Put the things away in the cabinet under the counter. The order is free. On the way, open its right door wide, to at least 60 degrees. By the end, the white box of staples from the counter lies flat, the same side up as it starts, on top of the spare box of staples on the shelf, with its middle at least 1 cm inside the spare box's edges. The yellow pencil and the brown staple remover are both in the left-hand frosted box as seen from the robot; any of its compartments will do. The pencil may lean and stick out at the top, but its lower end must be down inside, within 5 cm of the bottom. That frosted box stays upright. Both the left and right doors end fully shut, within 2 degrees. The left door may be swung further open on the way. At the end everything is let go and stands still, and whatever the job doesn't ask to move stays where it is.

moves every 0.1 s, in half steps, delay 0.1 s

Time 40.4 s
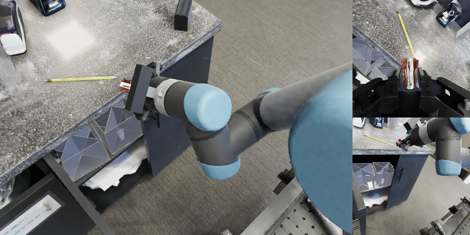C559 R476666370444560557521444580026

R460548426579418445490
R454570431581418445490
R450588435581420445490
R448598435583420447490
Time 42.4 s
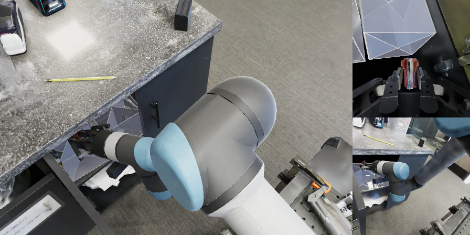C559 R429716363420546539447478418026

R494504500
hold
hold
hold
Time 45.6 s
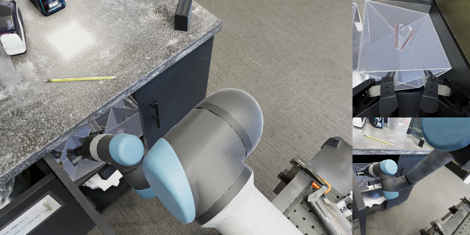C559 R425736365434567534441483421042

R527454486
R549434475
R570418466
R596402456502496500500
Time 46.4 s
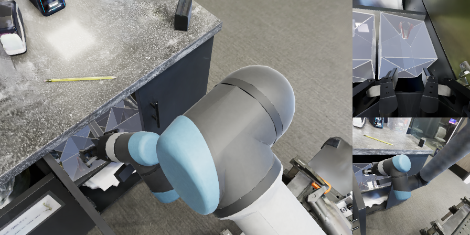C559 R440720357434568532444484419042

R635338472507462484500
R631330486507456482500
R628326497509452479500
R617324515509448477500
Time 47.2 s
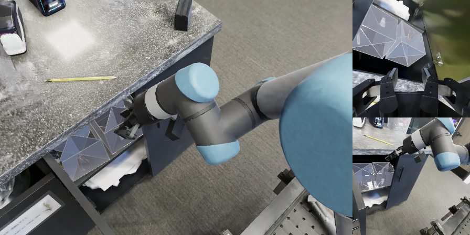C559 R469679359439579511478497403042

R500376644505456482500
R483394653503460486500
R473408654503464488500
R475428628501472490500
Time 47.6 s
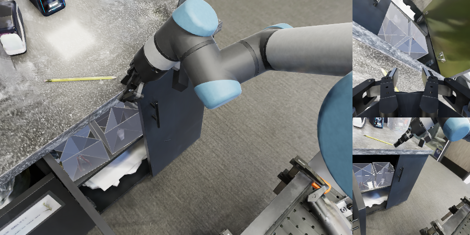C559 R470667373444583503494499400042

R478446601502478492500
R486466567502486496500
R492480541502492498500
R497490522
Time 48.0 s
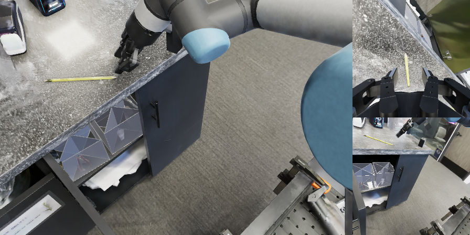C559 R467660387447585498504500400042

R499496512
R500498508
R500500506
R502500504
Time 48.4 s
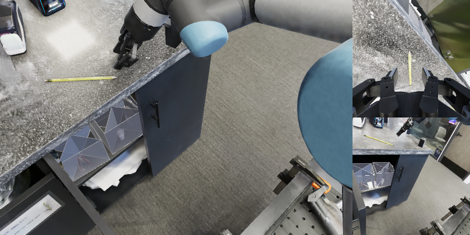C559 R466659388447585498505500400042

hold
hold
hold
hold
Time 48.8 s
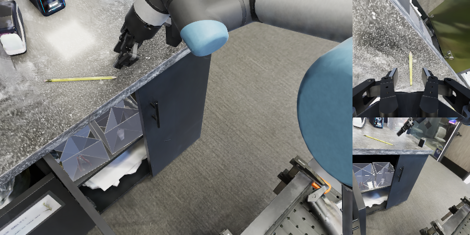C559 R467659388447585498505500400042

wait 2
R492508498
R486518499
R472538498498498500500
R458556498
R450568497
R444576497
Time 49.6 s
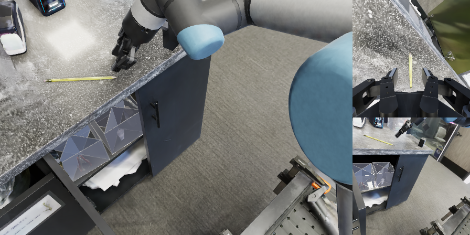C559 R463664388447585497505500400042

R448574497
R452570497
R462554498
R472540498
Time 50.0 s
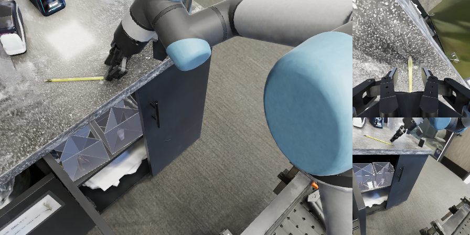C559 R458673388447585496506499400042

R482524499
R488514499
R492506500
R494502500
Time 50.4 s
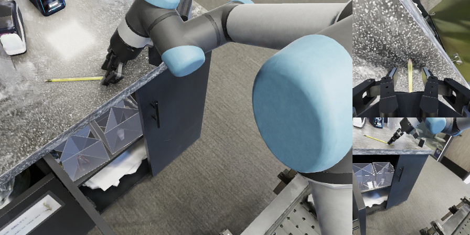C559 R456676388447585496506499400042

hold
hold
hold
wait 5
R500500500500498500460
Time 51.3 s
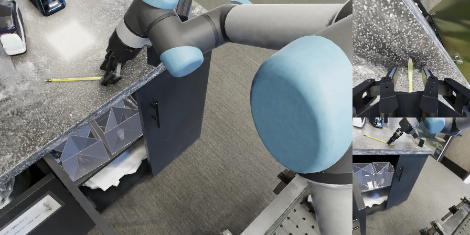C559 R455676388447585497506500400042

R498500498500498500460
R498500498500498500460
hold
R498502498500500500467
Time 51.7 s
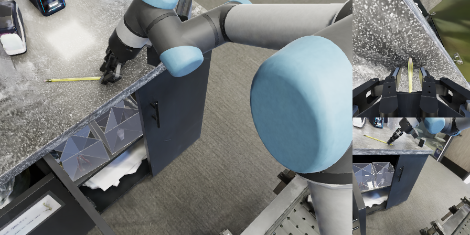C559 R455676388447585497506500400026

R498502498500500500481
R500502500500500500493
R500502500500500500493
R502494498500500500493
R502484498
R508468494496508502493
R511450489494516506493
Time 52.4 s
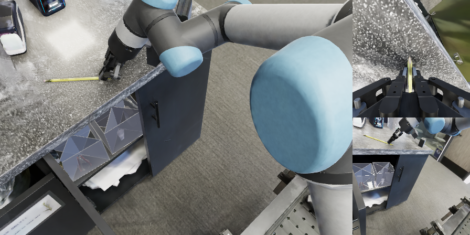C559 R455676387447585496506500400007

R519438481487536515493
R527430474479554523493
R536432470472576534493
R542434466464592542493
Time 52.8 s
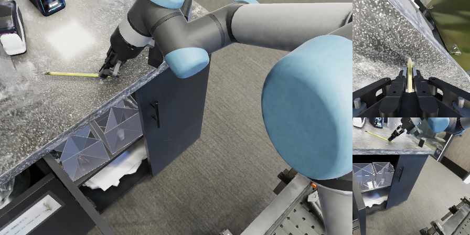C559 R457669385441581500490493401007

R546438463461604546493
R550440461459610550493
R550442459457612551493
R552442459457612553493
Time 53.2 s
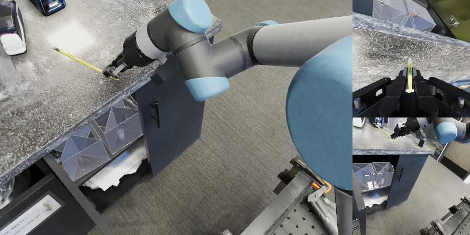C559 R462663381431570516453473416007

R549446455455612555493
R545450449455610557493
R530460434454606563493
R517470421452602567493
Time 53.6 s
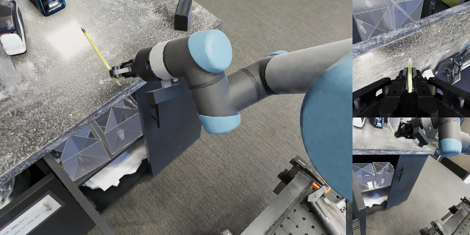C559 R467658375429560537430447453007

R500484404450596575493
R488496389451592581493
R477506377451588587493
R472514369451586589493
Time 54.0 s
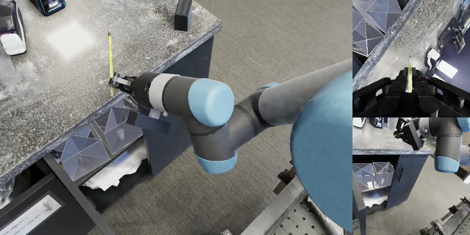C559 R467657366431549553437423489007

R470518365451584591493
R468520366451584593493
R468524368451582593493
R469528372451580593493
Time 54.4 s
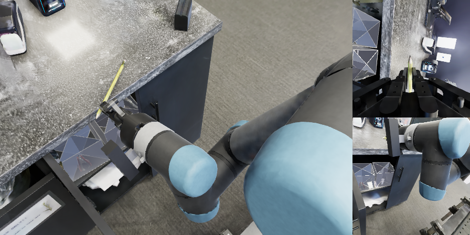C559 R462659348439536570477407527007

R472544399449566597493
R474560425452552601493
R478590473454528607493
R483614513458510613493
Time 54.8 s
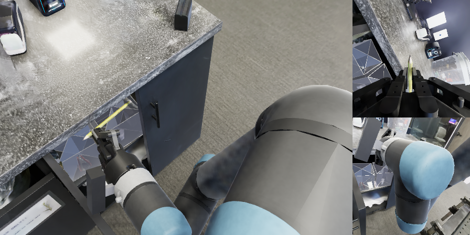C559 R458665337446528579524415547007

R485636549463494618493
R488650571465482622493
R493658585469476624493
R497662590471474624493
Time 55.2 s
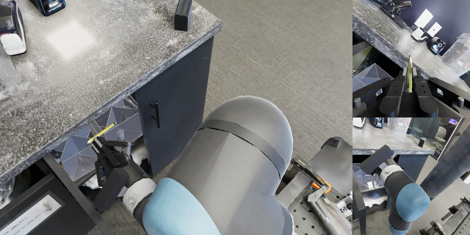C559 R455682343434510574558445559007

R499654586473474618493
R503644580476476610493
R504616564481480587493
R505592550486484569493
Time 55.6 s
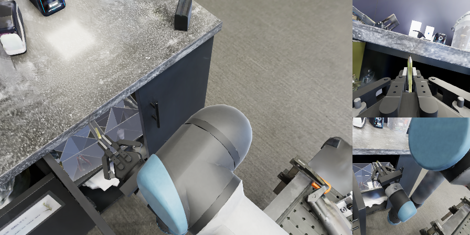C559 R454700353428484568569484570007

R506560532491488545493
R505534520494494526493
R503516512497496514493
R502506508498498506493
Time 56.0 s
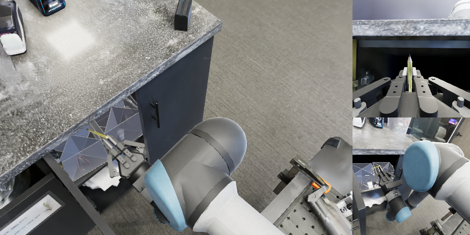C559 R455708357429474565568499574007

R502502504
R502500504
hold
hold
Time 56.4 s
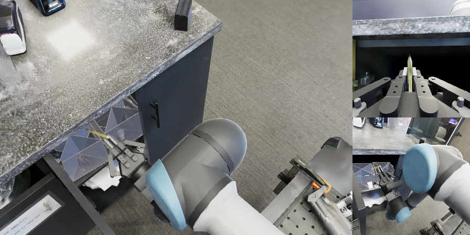C559 R455708357429473565567500574007

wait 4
R490500507498500496493
R483502515494500492493
R462508534485500483493
R443510551477500475493
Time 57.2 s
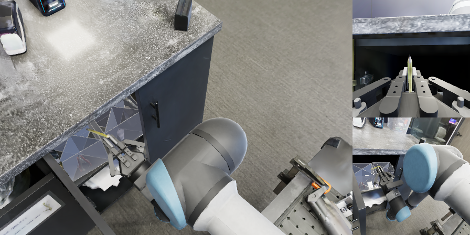C559 R454708358429475565567500574007

R428520564470500466493
R418528573464500460493
R416542575459500456493
R416554575457500452493
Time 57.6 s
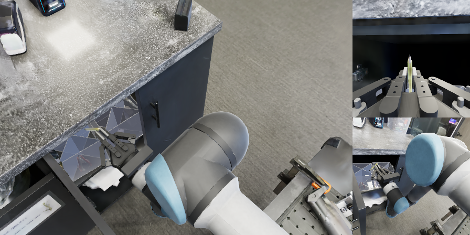C559 R445712366426495567567500574007

R424568568457500452493
R429580562457500452493
R441582549462500458493
R452582539468500464493
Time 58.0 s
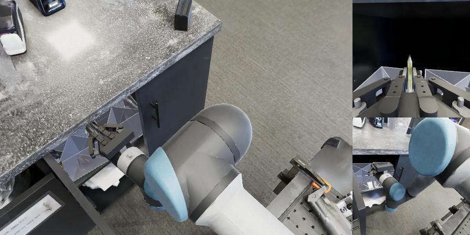C559 R437722375428522566568500574007

R466564528476500473493
R475546517483500481493
R483524511489500489493
R488510507496500494493
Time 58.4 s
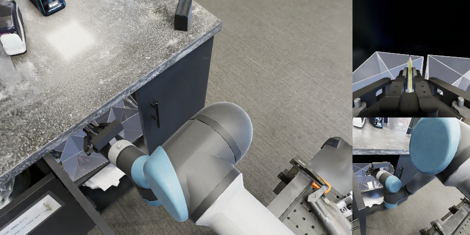C559 R433730378431537563568500574007

R492500504
R494494502
R494494500
R496494500
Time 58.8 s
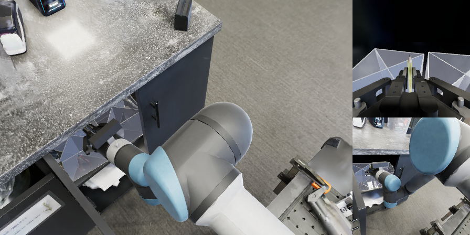C559 R432731378432538563568500574007

R496494500
R496494500
R498496500
R498496500
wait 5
R500500500500500500521
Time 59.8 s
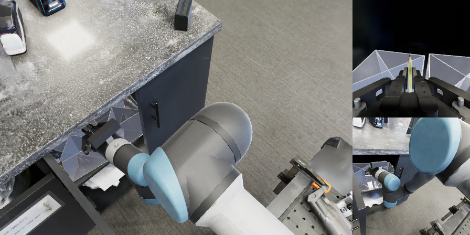C559 R432730378432538563568500574007

R500500500500500500521
R506496496500500500521
R510492491500500500521
R527480476498500498515
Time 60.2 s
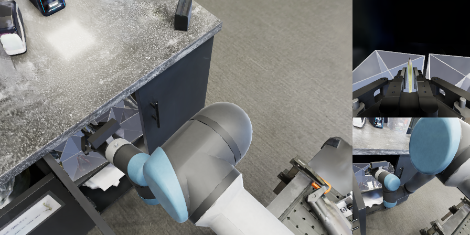C559 R432730378432538563568500574026

R542470462496500496500
R566454436489500489500
R587440413483500483500
R596418390472504472500
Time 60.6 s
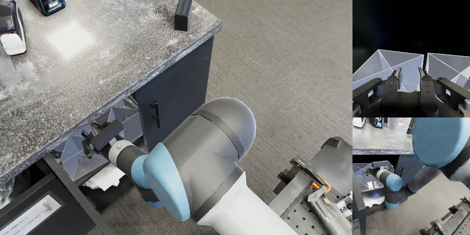C559 R436726374432540562568500574028

R599402374464508464500
R584380363455516454500
R572364356451522449500
R555354349447528445500
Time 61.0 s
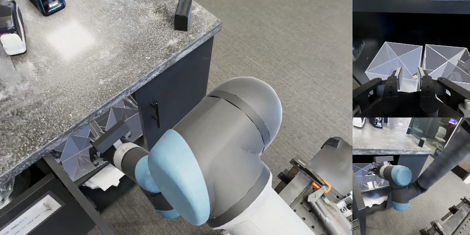C559 R448713358443560556571501571028

R543346345443530441500
R531344338440532439500
R523342334440534439500
R512352327440534439500
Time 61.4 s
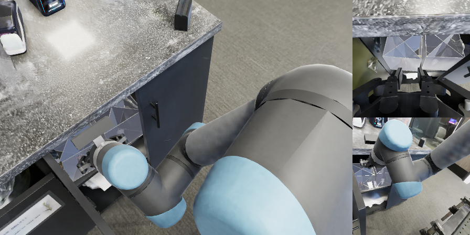C559 R451695341466583544579499562028

R504360321442534439500
R489390310447532443500
R479420301453530445500
R469458305461526452500
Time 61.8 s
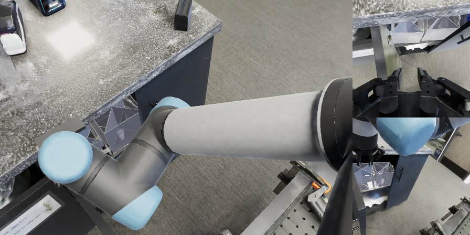C559 R450681320492596526585493552028

R461490316470520460500
R463508352478516471500
R469520384485510479500
R480520423489508487500
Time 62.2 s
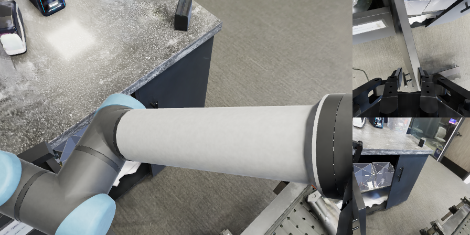C559 R446678300509599515587485546028

R489518455493504490500
R495514474496502494500
R497512488
R500512494
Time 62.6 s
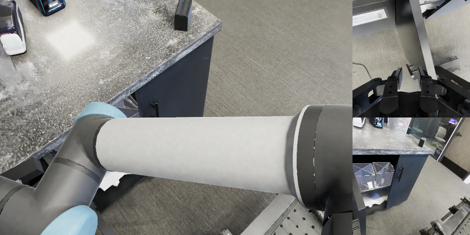C559 R444679294512599512588484545028

R500510496
R500510498
R500508498
R500504500
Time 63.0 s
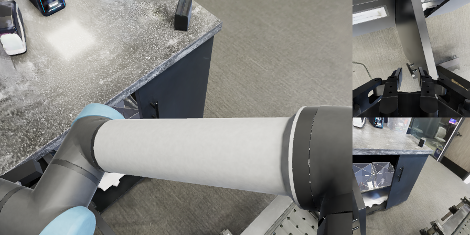C559 R444680294513599511587483545028

hold
hold
hold
hold
R502508502500500500484
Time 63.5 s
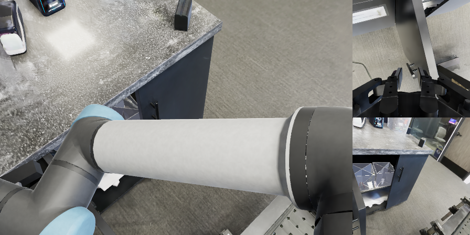C559 R444680294513598511587483545028

R504518504500500500484
R509542510500500500484
R515564513
R519576519500500500493
